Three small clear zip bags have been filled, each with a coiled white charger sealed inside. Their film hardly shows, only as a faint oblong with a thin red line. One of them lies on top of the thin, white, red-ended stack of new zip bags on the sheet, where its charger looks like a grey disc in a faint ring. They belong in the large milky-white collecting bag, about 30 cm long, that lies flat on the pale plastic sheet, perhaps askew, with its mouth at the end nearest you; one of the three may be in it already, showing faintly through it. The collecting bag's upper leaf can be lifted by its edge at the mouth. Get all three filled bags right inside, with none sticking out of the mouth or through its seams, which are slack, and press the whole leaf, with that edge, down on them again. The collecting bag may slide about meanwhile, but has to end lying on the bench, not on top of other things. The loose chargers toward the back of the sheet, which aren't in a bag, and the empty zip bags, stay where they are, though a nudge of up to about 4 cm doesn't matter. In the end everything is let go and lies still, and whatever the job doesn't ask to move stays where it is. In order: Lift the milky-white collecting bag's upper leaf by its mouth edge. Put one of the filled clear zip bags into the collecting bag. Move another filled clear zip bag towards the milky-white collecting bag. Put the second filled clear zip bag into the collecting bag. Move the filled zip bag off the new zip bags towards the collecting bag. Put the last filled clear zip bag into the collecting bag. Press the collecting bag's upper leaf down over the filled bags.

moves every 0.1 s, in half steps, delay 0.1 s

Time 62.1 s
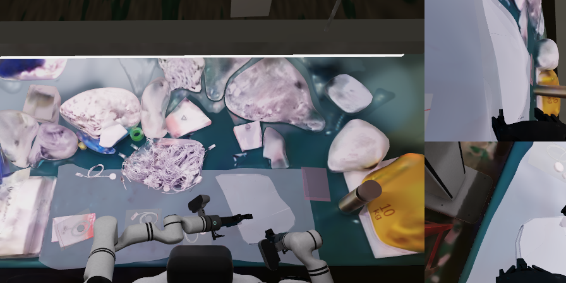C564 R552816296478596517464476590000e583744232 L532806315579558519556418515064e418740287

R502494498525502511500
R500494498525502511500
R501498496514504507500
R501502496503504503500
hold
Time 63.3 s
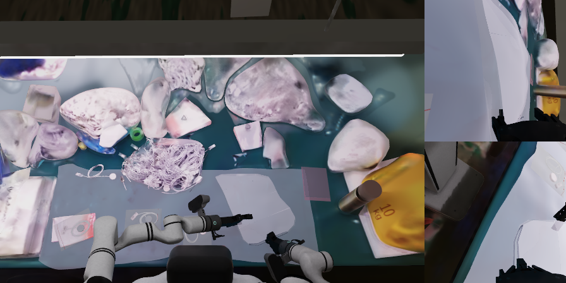C564 R552815296471591531457459580000e582739219 L532806315579558519556418515064e418740287

R503502497498462488500
R505502497497464486500
R504500499498464488500
R506500499499464488500
R506500499499464488500
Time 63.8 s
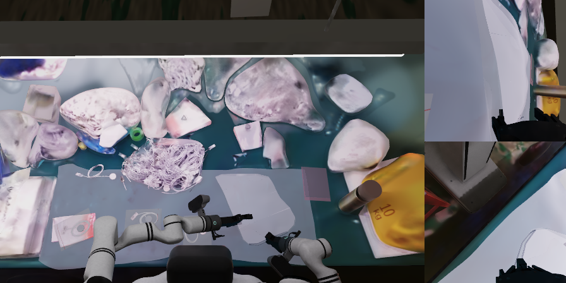C564 R553815295473594520429466562000e590737228 L532806315579558519556418515064e418740287

R505502497497464486500
R506500499497464486500
R506500501499464488500
R508500500499464488500
R506502499497464486500
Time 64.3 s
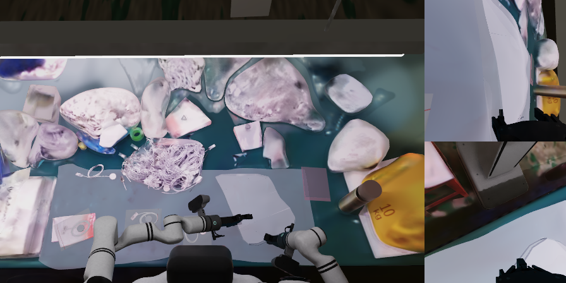C564 R553816294478597511410475535000e594735238 L532806315579558519556418515064e418740287

R506500499497464486500
R506500501499464488500
R508500500499464488500
R508500500499464486500
R508500500499464486500
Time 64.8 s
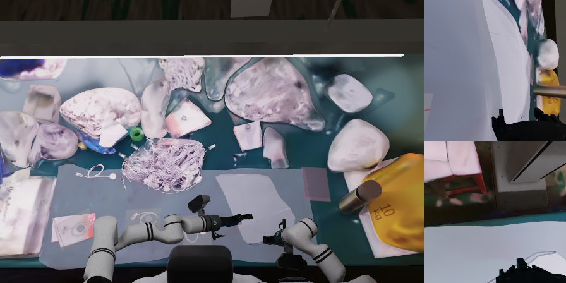C564 R554816294486599503401486504000e596734248 L532806315579558519556418515064e418740287

R506500501499464488500
R507500503499464488500
R507500503499464488500
R507500503499466488500
R506500501499468488500
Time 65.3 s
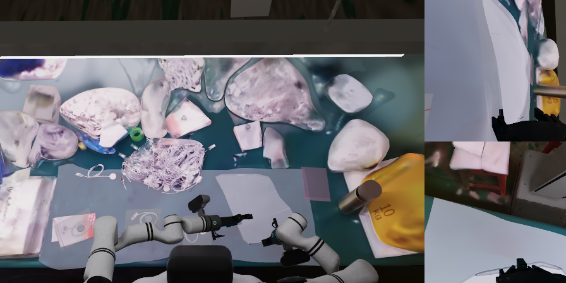C564 R555816293496600499404496472000e595732257 L532806315579558519556418515064e418740287

R504502501500482492500
R500506502e500496510
R500506502e503494505
R503500503
hold
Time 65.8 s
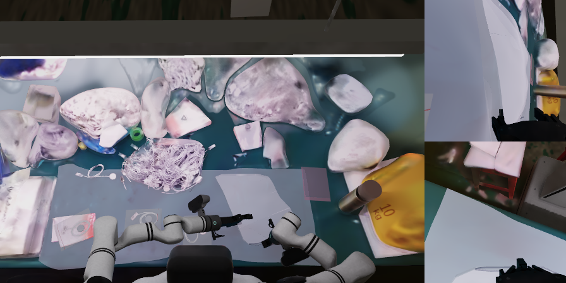C564 R556817294500600499407500462000e595732261 L532806315579558519556418515064e418740287

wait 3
R500504500
R500506500
R500508500
R500508500
R500508498
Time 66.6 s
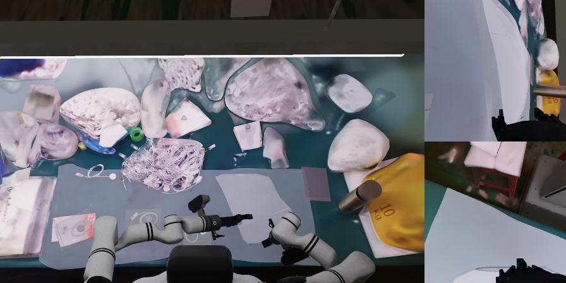C564 R556818294501600499407500462000e595732261 L532806315579558519556418515064e418740287

R500506498
R500506498
R500504498
R500504498
R500504498
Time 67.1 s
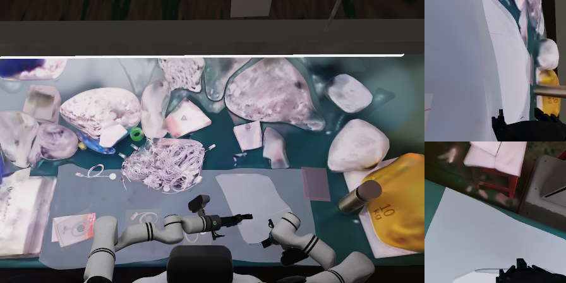C564 R556819294501600499407500462000e595732260 L532806315579558519556418515064e418740287

R500504500
R500504500
R500504500
R500504498
R500500500
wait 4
R500500502
R498500502
R499500504
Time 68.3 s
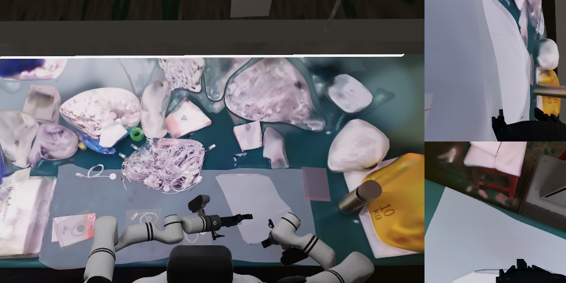C564 R556819294501600499407500462000e594732260 L532806315579558519556418515064e418740287

R499500504
R499500504
hold
hold
hold
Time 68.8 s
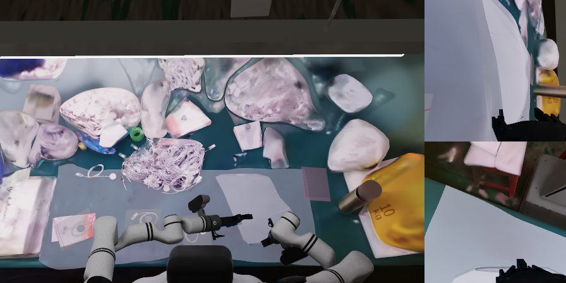C564 R556819295501600499407500462000e594732261 L532806315579558519556418515064e418740287

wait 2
R498500502
R498498502
R498496502
R498494502504500501500
R499494504507500503500
R501494504513502505500
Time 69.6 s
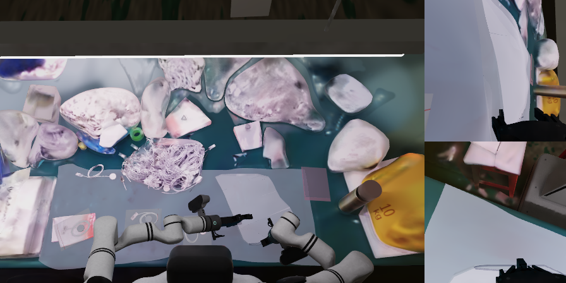C564 R555819295500600500408500462000e594732260 L532806315579558519556418515064e418740287

R503494503518500506500
R504494499518500506500
R504494501520502508500
R504494499524502509500
R506494499526502509500
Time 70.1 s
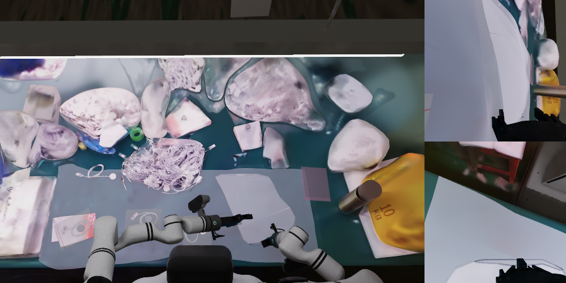C564 R554817297493598518408500462000e598731248 L532806315579558519556418515064e418740287

R505498495513500505500
R505500495
hold
hold
hold
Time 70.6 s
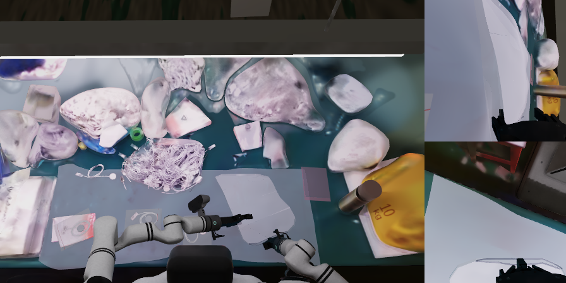C564 R555816296489596526408500462000e599728236 L532806315579558519556418515064e418740287

R496496493502510508500
R493492485501518514500
R490488471500524520500
R487484470501528524500
R488486464501530524500
R487484466501530524500
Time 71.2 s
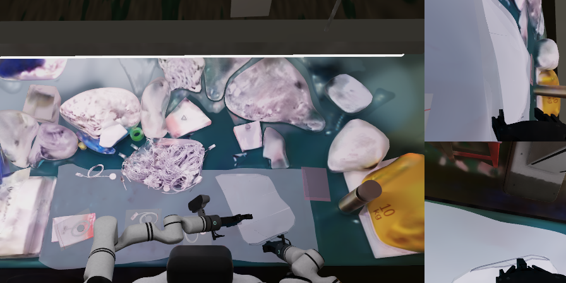C564 R552813292479593531403486479000e598724225 L532806315579558519556418515064e418740287

R486484464500532527500
R487484466501532526500
R489484466501530524500
R489484468499530525500
R489488468500530527540
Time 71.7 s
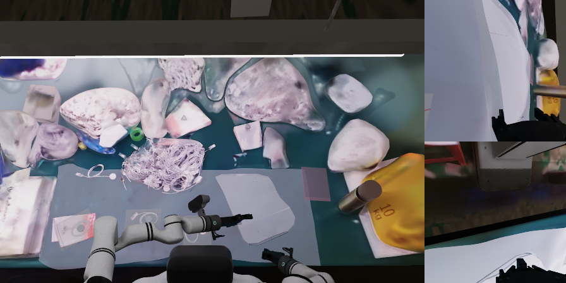C564 R548808285468586540407463504000e594715210 L532806315579558519556418515064e418740287

R491490469501532526540
R494492473501532524540
R495494475499532525536
R497496478499532525523
R503496483501530522511 L500502500
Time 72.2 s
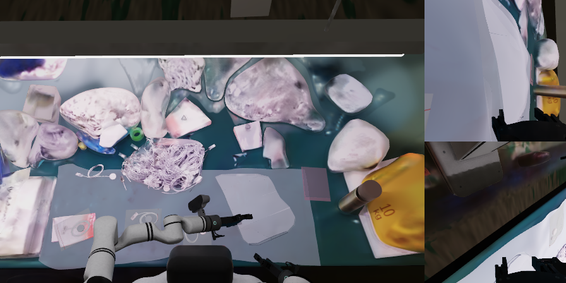C564 R543806278460577550424442528057e596704207 L532806315579558519556418515064e418740287

R506492491504526520500 L499502496500502500500
R494490489507526523500 L498500492500506500500
R491494486505526523500 L496500493500506502500
R486494484505526523500e478522466 L495500495502504502500
R486492484505528525500e470522455 L496502493502506500500
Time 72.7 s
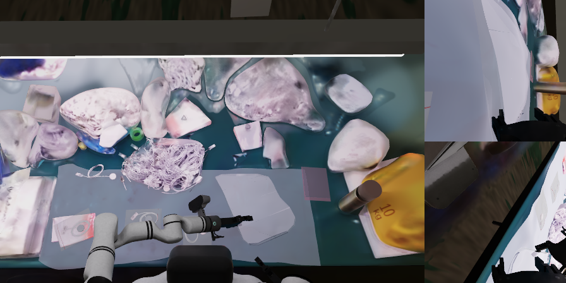C564 R543805274460567562448427545063e602703217 L532806313580558516556418513064e418738289

R487494476503530526500 L496502491e500480520
R488494480501530526500 L495500495500504502500
R486494484501528524500 L494500493504508501500
R490496490503516514500e467510462 L497500497
R492498490502514512500e464506456 L500498500500502500500
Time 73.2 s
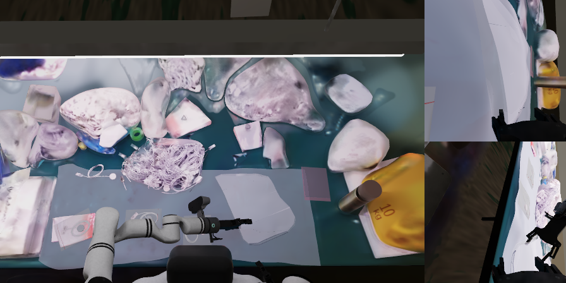C564 R541803269463557573476418552063e596709209 L531806310581558513557418510064e418734293

R493498485501516514500 L500496500500504500500
R491498488501516514500 L500496498
R492496493500512510500 Le498502498
R492498491501512512500e469504470 L502496498502504498500
R494498491501516514500e462504465 L502496491
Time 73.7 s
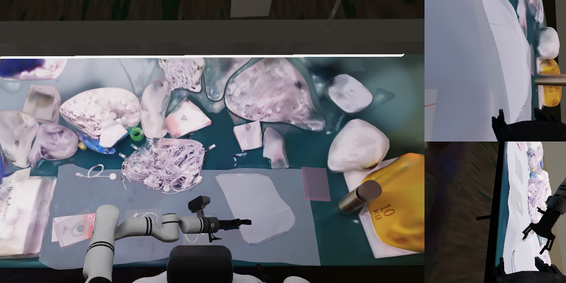C564 R540803267467553578492416553063e590711202 L530807309581558511558419508064e418733294

R491498488500512510500 L500496498500504500500e501494504
R495496495501506506500 L500496500
L501496504
L501498504
L501496504
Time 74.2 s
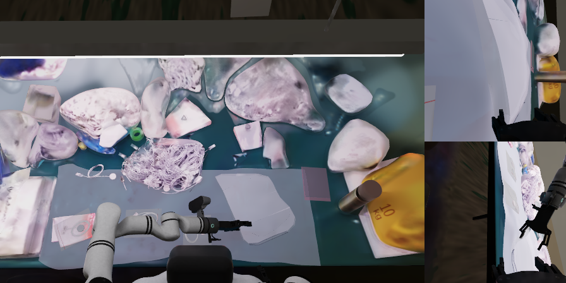C564 R540803266469550581500415553063e585712198 L530806308581558509558419508064e419731295

L501496504
L501496504
hold
hold
hold
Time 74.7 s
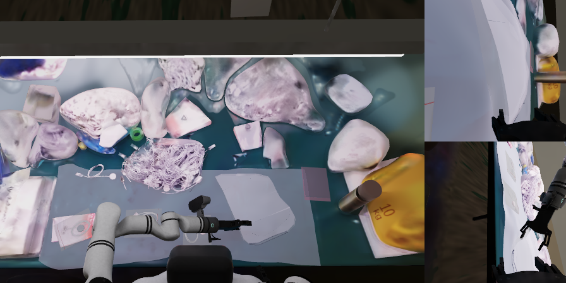C564 R539803266469550581500415553063e586712199 L530806309581558509558419507064e418731295

hold
R499496516496498501500 L492490500e481508488
R498492531494496501500 L481480498e468508486
R503488544494494499500 L467482499494492501500
R502488547492492500500e518476508 L462484504497492503500
R503484553490492500500e519478512 L454490504493488506500e456514468
R501486551490492500500 L450492504491484508500
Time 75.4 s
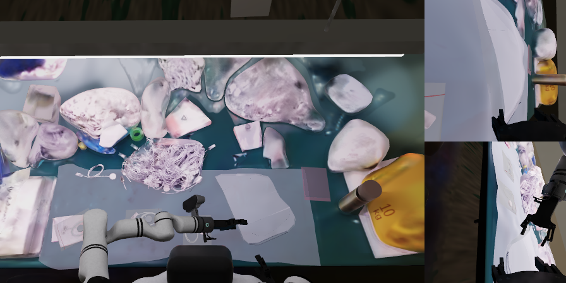C564 R539800275465554576500418558063e589708201 L524801309580559511558419511064e410734290

R501486551490492500500 L446500507490480510500
R501484553490492500500 L446506507488476511500
R499484553490492500500 L444508506486474511500
R499484553490490500500 L446506505484474512500
R497486554490494502500 L446506505484474514500
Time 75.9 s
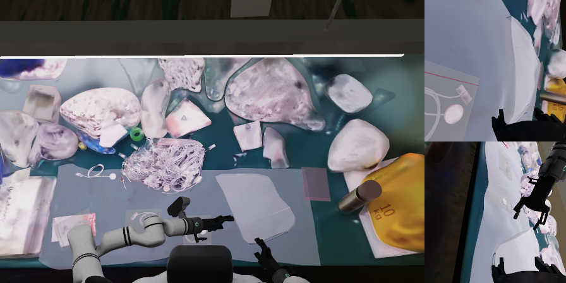C564 R539796289460561569496424565063e594707205 L511801311572567519560427532064e402739280

R497486554489496504500 L444506508486474513500
R493490555485504507500 L446506505486474511500
R496494558485508507500 L446506505486474511500e496516472
R493500555482516510500e465586509 L444506506486474513500e501514475
R494500559482520510500 L449506503484474512500
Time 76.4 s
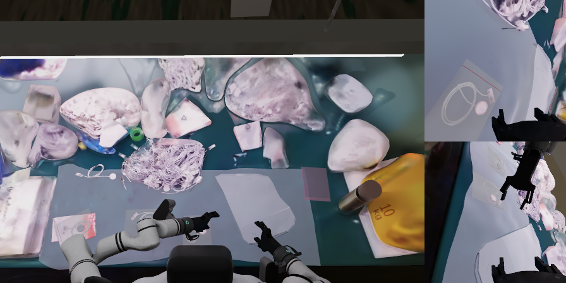C564 R540794303460568562503433575063e592717208 L497802313558577525557439556064e400742274

R492500561482522510500 L450504504484474512500
R492502561480522512500 L448504505486474511500
R493502563480522512500 L450504504486476511500
R495502562482522510500 L450504504484474512500
R493502563482522510500 L448504505486474511500e510506500
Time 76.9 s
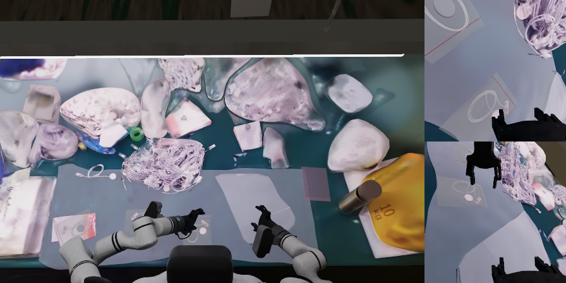C564 R540796318465575556527451583063e587736223 L484803314544586526546454576064e400743273

R492502561480522510500 L450502504486476511500e510508498
R494502560480522510500 L449504503484474512500
R494500560480522510500 L452504504484474512500
R494502560482522510500 L450504504484474512500
R492500559482522510500 L450504504486474511500
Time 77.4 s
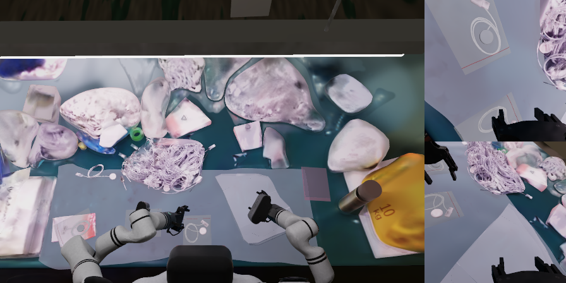C564 R540797333470582548551471581063e585744246 L470804316528593523529469590064e402743275

R493502555484526510500 L448504505486474511500
R493500555485528507500 L446504505484474512500
R494504550487530505500 L446504505484474512500
R494502550489532504500 L448504505484474512500e510498510
R496504548488534502500 L448504505484474512500e512498510
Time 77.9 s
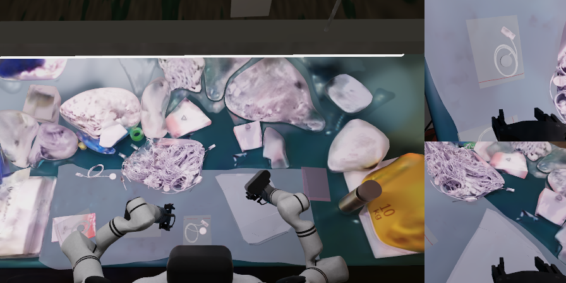C564 R540799346476587543573487567063e579744265 L456805317514598515508484598064e403741278

R496502548488534502500 L451504502484474512500
R494502548490534502500 L453504502486476511500
R495504546490534502500 L454502504488478511500
R495504546488534502500 L458502505488480509500
R496502548488534502500 L462502504490482508500
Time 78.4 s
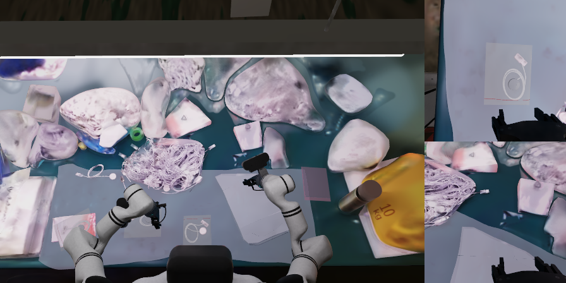C564 R540801358488591539592495540063e569742279 L444806318502600504487496599064e405739282

R494500548490534500500 L478500503495490505500
R493502546490534500500 L494500499
R491506545490530502500
R492510540492526502500
R493504526496514501500
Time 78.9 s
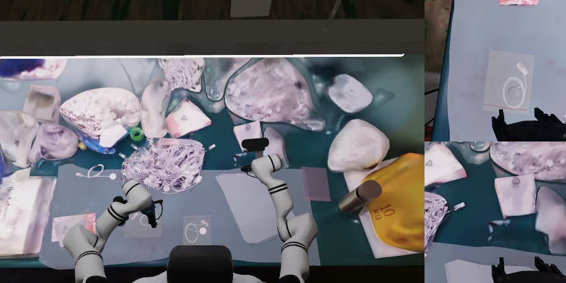C564 R540804368498595531600499509063e559735293 L440806319500600501481499598064e405738283

R494506518498508500500
R497514513498508502500
R497516513498506502500
R498508509
R495506505 Le493492506
